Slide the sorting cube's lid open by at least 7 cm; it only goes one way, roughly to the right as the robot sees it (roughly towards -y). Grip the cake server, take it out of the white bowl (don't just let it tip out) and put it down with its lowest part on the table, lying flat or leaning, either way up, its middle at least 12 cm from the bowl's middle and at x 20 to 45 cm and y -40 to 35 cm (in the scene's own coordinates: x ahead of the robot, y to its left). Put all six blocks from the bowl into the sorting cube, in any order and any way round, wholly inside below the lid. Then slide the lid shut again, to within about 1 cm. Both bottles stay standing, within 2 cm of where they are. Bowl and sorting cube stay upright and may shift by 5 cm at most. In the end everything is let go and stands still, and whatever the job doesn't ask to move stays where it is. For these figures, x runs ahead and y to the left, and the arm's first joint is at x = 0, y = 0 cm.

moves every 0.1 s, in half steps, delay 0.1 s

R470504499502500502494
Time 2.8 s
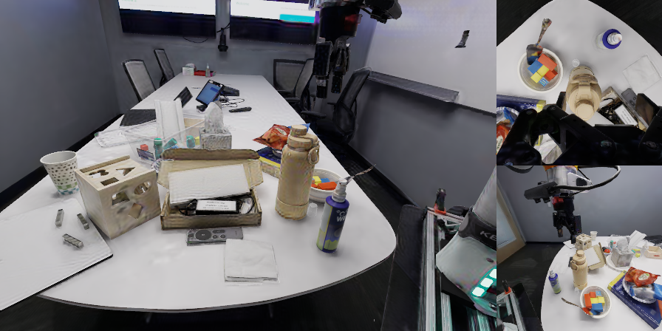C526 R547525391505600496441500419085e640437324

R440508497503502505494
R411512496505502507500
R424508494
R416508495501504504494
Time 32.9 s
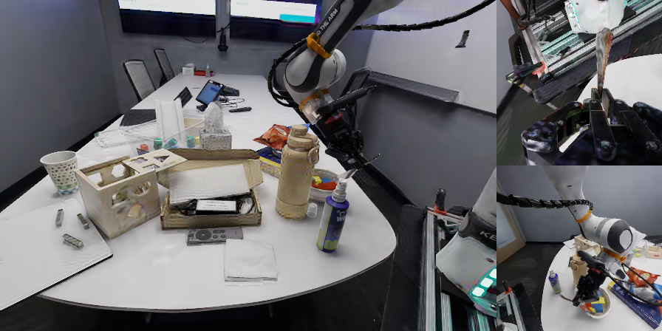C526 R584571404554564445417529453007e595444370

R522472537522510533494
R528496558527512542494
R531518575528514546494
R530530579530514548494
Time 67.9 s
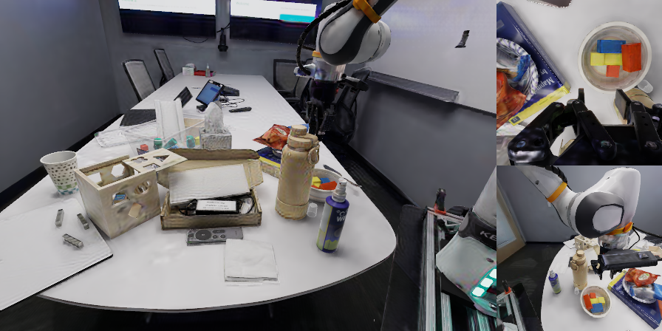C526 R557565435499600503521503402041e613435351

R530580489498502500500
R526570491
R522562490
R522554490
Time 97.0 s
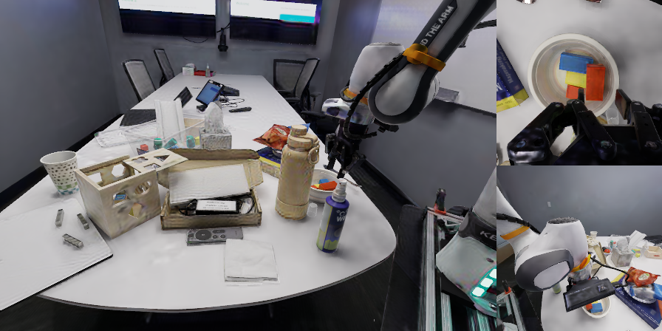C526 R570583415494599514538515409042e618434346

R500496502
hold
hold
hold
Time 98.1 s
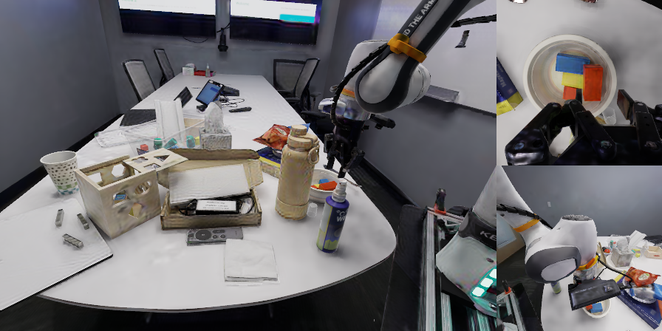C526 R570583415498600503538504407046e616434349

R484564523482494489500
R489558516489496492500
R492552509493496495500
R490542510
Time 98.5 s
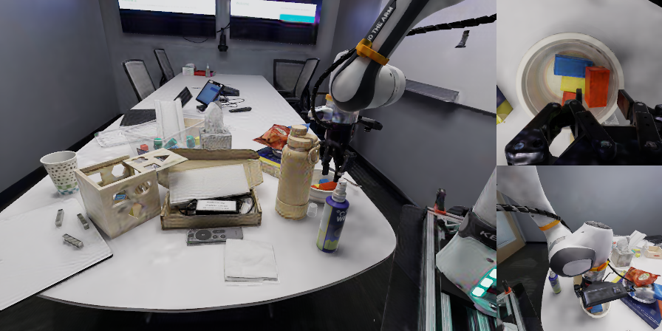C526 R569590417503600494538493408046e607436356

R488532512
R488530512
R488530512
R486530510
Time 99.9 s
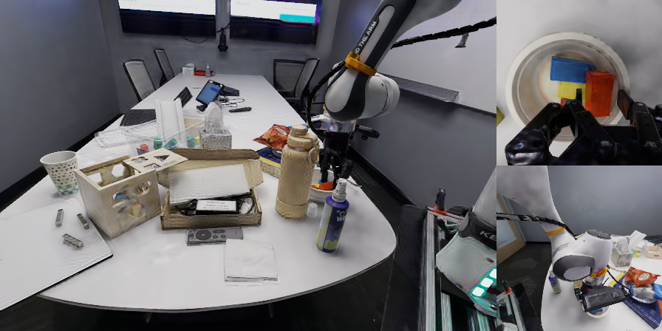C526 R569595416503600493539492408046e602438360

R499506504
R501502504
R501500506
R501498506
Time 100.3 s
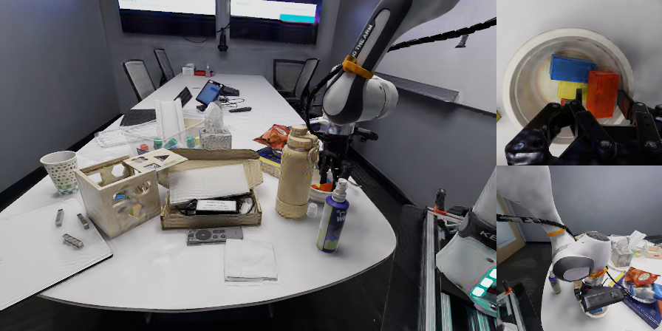C526 R568597416504600493540492409046e600439361

R501498504
hold
hold
hold
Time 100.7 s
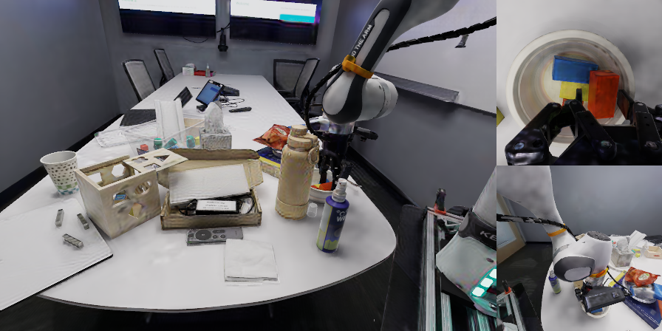C526 R568597417503600493540492409046e600439361

hold
R500500498498500500460
R500500498498500500460
R500500498498500500460
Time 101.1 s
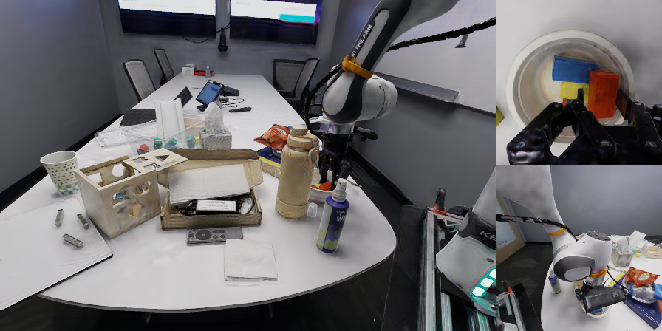C526 R568597417503600493540492409038e600439361

R500498498498500500467
R500498498498500500470
R500498500500500500470
R500498500500500500470
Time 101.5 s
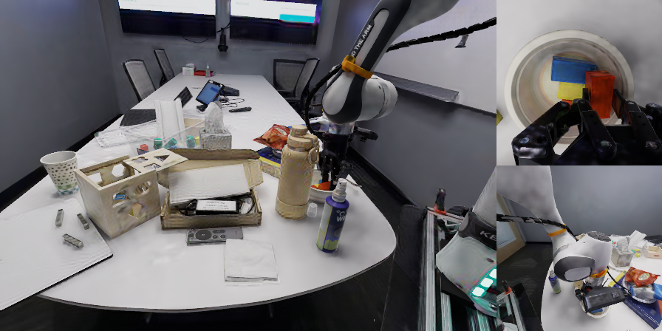C526 R569597417504600492540492409030e600439361

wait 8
R503470496
R505444495
R502416498
R496396501
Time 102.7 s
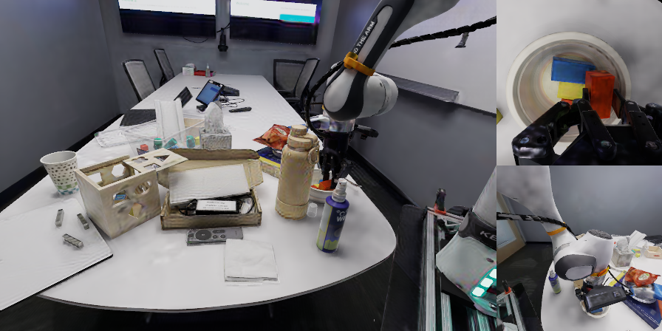C526 R569594417505600492541490409030e603438359

R491372506501506504490
R488356512503508505490
R489344518504510503490
R492336523504510503490
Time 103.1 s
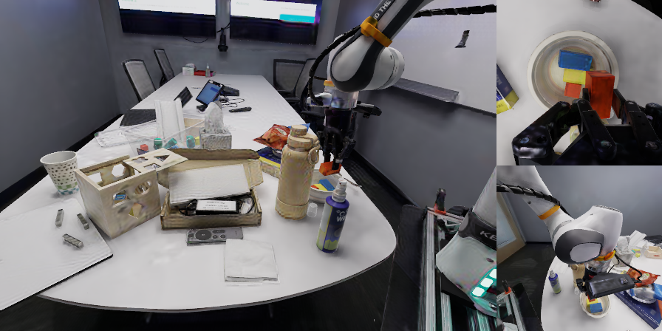C526 R567577419503600491540490409030e615434351

R487336524504512501490
R481338525504512501490
R458350519504512499490
R435362510505510497490
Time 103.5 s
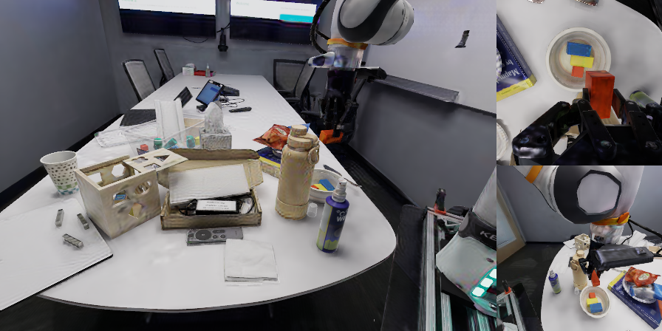C526 R564553422500600490537491408030e626433342

R418398501505512497490
R406432491504514499490
R401456486502516500490
R425478488500514498490
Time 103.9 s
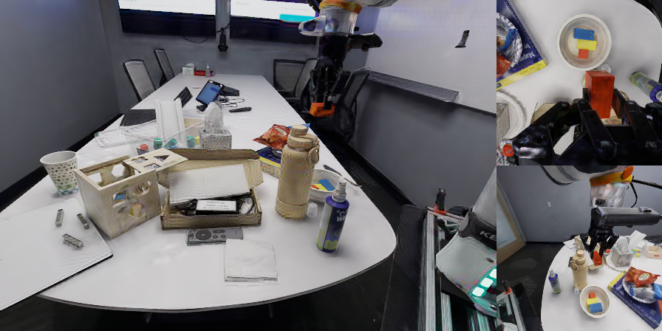C526 R553536422499600492534493406030e628433339

R423492490500516498490
R415500488498516498490
R401504484500516500490
R415506486500514498490
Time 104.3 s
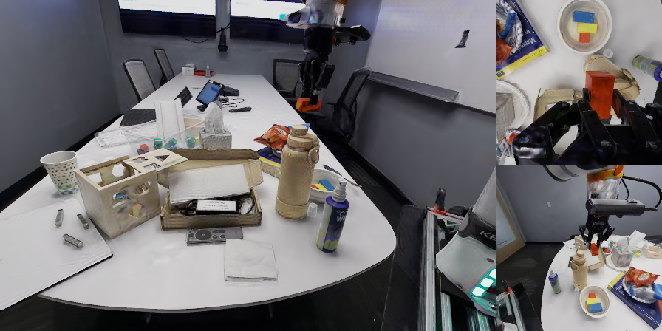C526 R542533419498600492529493405030e625433340

R413510488500514500490
R409512487500514500490
R397514485502514502490
R412514490502512500490
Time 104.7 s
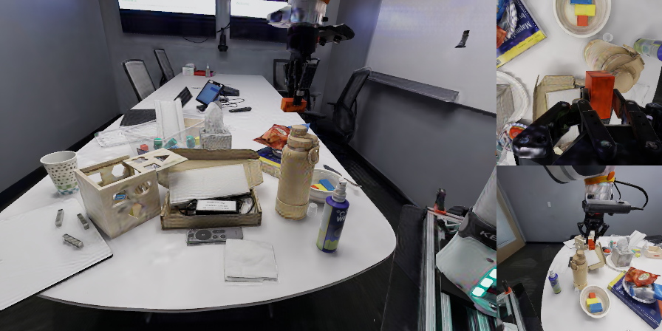C526 R531533415497600491526492404030e619433343

R406516489504512503490
R402516490504514503490
R393516486504516503490
R408514489502514502490
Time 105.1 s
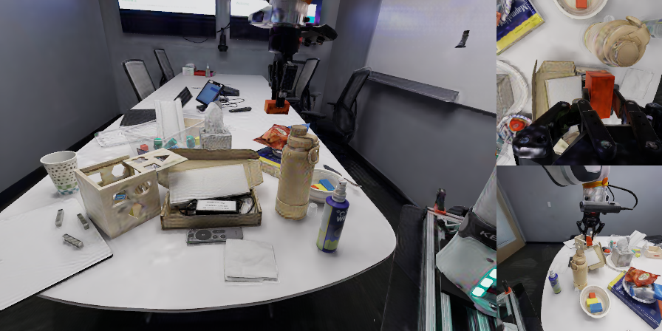C526 R520534412497600492522493403030e613434345

R404516489502512502490
R400516490501514504490
R391516486503514505490
R406516489503512505490
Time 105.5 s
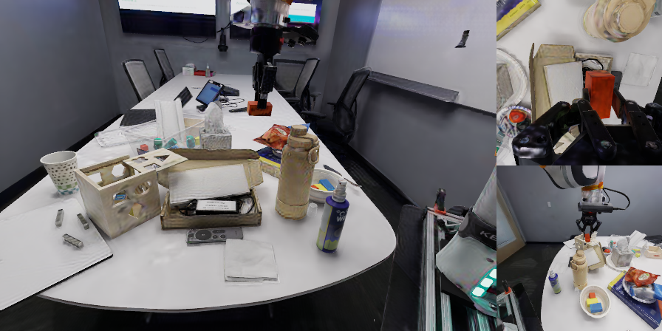C526 R509535409496600492519493402030e606435348

R403518486502512502490
R399518486501514504490
R389518484501516504490
R405516487501514504490
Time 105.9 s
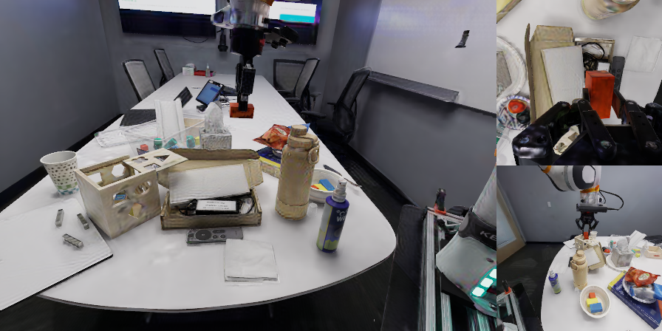C526 R497536406495600493515493401030e599437350

R403518486501514504490
R399518486501514504490
R389516482501514504490
R403516484501512504490
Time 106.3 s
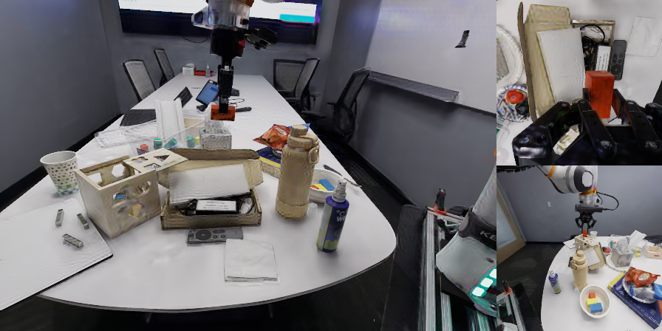C526 R486537403494600493511494401030e592439352

R401518484501512504490
R397518483501514504490
R389518482501514504490
R407516487501512504490
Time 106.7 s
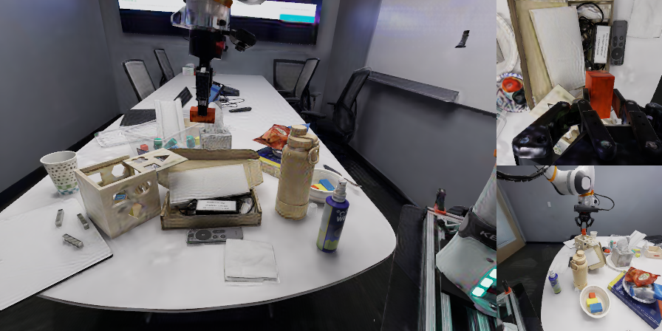C526 R474538399492599494508494400030e585443354

R405518485500514502490
R401520486500514502490
R393520483500516502490
R410518483500514502490
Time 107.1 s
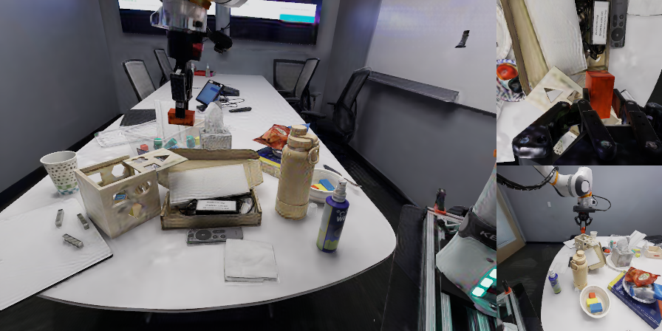C526 R462539396490599494504494400030e577448355

R410526483500514500490
R408532483502514500490
R399536484502516500490
R417534489502514500490
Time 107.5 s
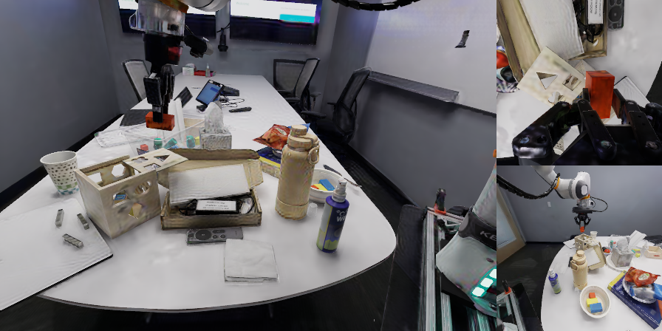C526 R450542393488599494500494400030e569454356

R416544491502510500490
R416552493502508498490
R414556492502508498490
R424552494502506498490
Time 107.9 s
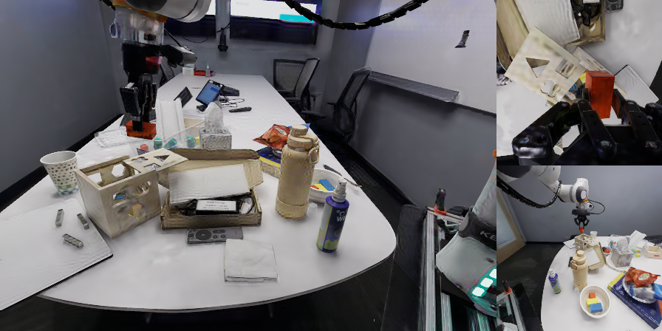C526 R440547390488599494497494400030e561462357

R431552498502506500490
R441550501502506500490
R449544503502506500490
R457540502502508500490
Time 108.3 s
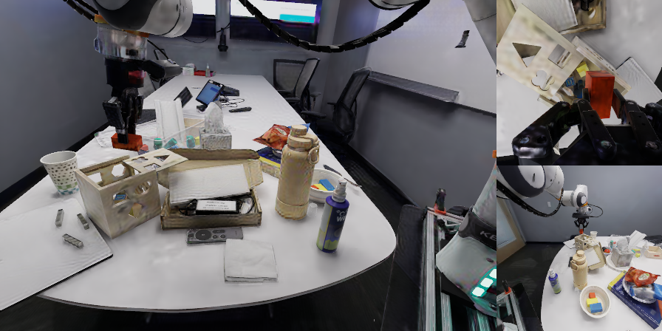C526 R432553388488599494497494400030e554471357

R461534503502508500490
R467530502502508500490
R471526503502506500490
R475524504502506500490
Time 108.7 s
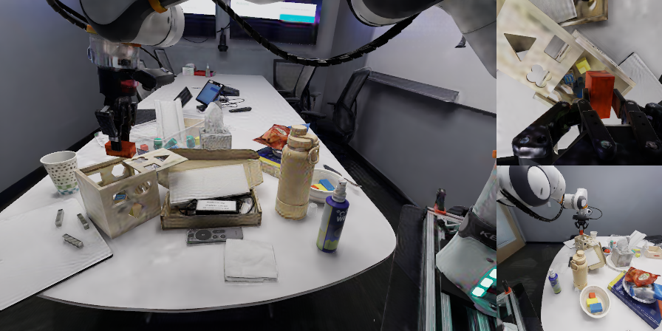C526 R428558388488599495497494400030e551477358

R475524504500506500490
R477524504500506500490
R479520504500508500490
R483516503502508500490
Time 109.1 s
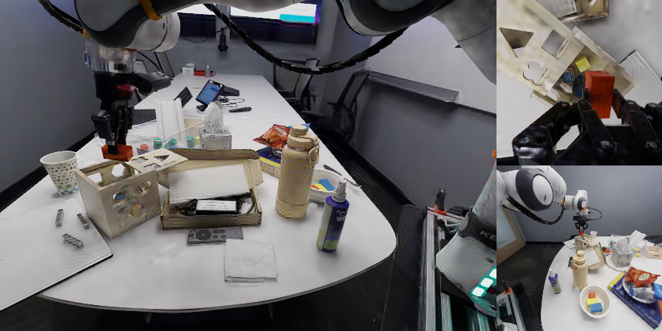C526 R426560387488599494497494400030e549480358

R487512504502508500490
R489510504502506500490
R491508504502506500490
R493510505500506500490
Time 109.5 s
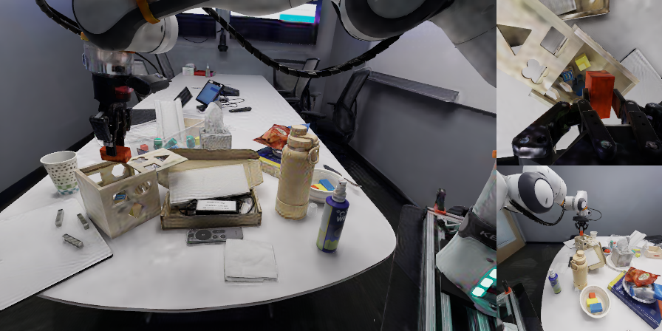C526 R425560387488599495497494400030e548482358

R493510505
R495508503
R497504504
R499500504
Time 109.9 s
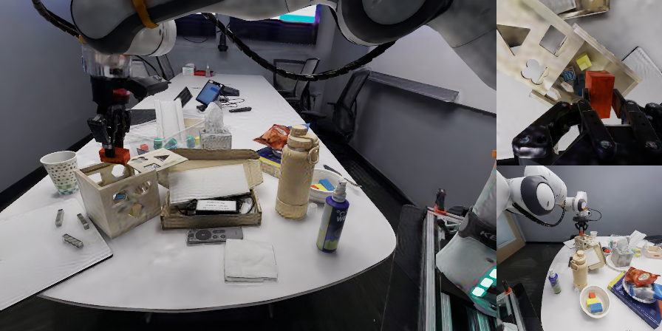C526 R424562387488599496495495400030e547484358

R502498502
hold
hold
hold
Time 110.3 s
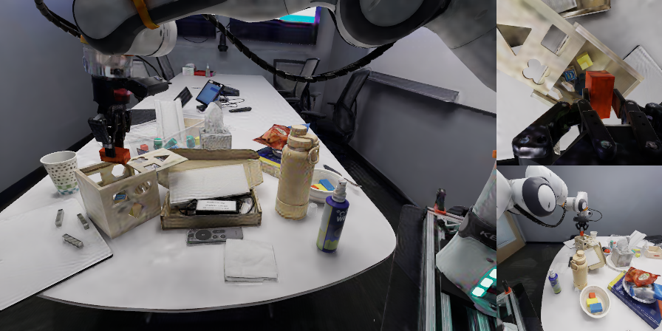C526 R424562388488599495494494400030e547485359

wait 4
R498528502507506495490
R491556502514512490490
R487580502514510492490
R480594500511508496490
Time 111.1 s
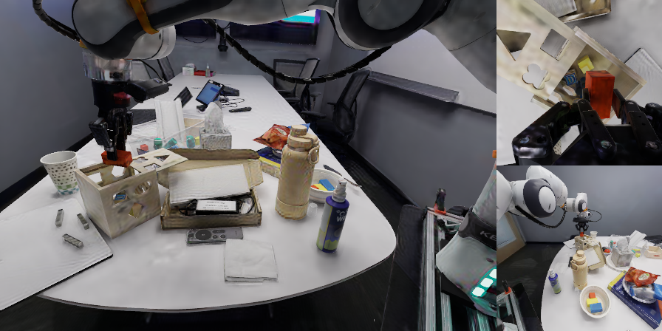C526 R425565388490599497492496400030e547486358

R479594504508504499490
R476580510508504503490
R475556514507502505490
R475542512507502505490
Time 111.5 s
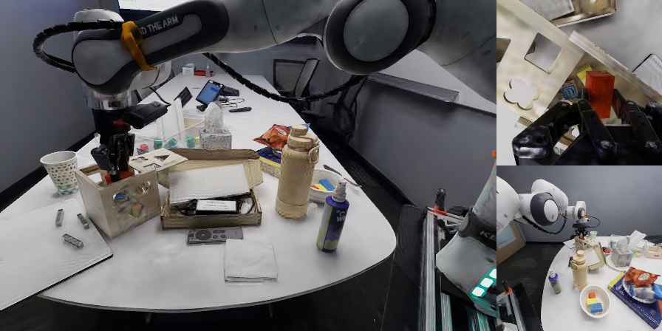C526 R424579387494600498490498401030e544494358

R476534510507502505490
R478528508507502505490
R478526508507502505490
R480524509507502505490
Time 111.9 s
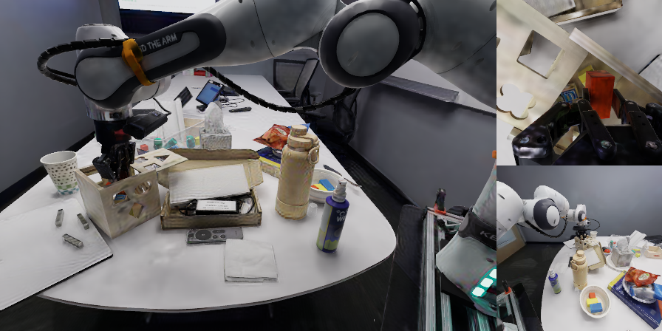C526 R424584387494600499490498401030e543498358

R480524509507502505490
R480522509507502505490
R487516506505502505490
R491510504505502505490
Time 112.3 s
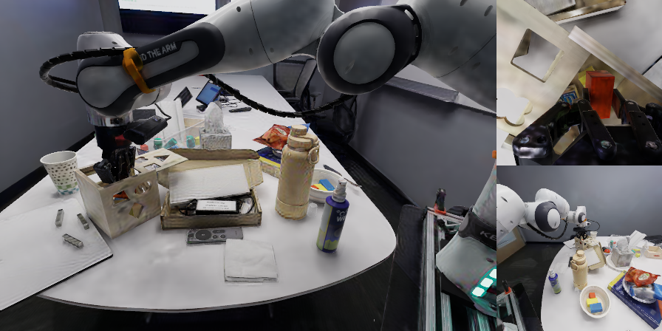C526 R423587387494600499490498401030e543500358

R493506505505502505490
R495504505506502503490
R495504503506502503490
R497502504506502503490
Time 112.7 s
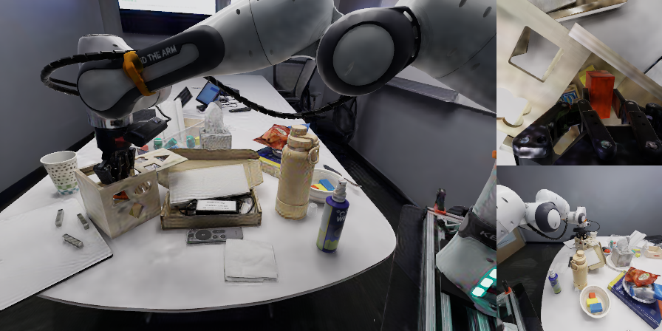C526 R423587387493600499490498401030e542501358

R497502504506502503490
R497504504506502503490
hold
hold
R502494498
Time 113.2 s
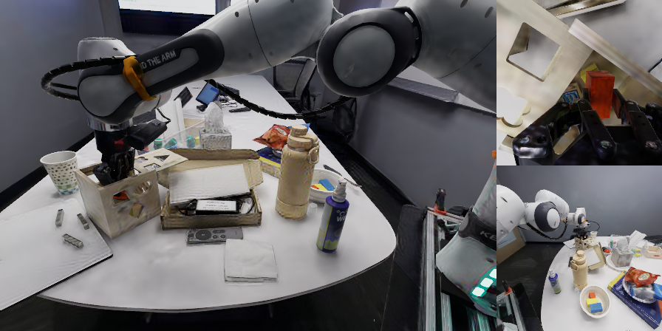C526 R422589388491600501489500401030e542500357

R502492498
R502494498
hold
hold
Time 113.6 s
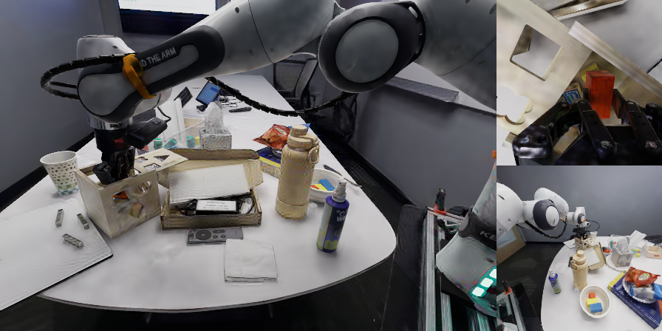C526 R423587388491600502489501401030e543499357

R498504498
R498504498
hold
hold
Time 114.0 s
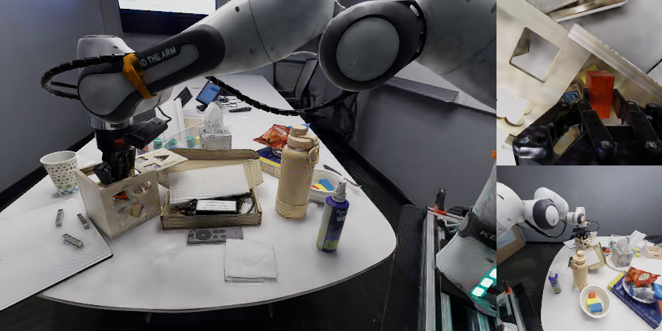C526 R423588388492600502489501401030e543498357

hold
hold
R498500502500498500514
R498500502500498500508
R498500502500498500508
